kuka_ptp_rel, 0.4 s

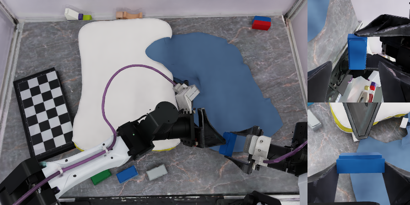R joints -22 55 47 -78 -67 -100, 179 -220 183, 36 85 -39, 93 -29 22, 63. L joints -57 102 67 15 24 -61, 198 -174 194, 13 -94 -31, -29 -34 89, 67. Camera 57 -14 884, 34 1 -94, -2 -100 -1

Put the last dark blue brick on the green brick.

R: GRIP(22.8)
L: PTP_REL {A1 -1.30, A2 2.03, A3 1.24, A4 1.02, A5 -1.28, A6 -0.51}
L: GRIP(66.8)
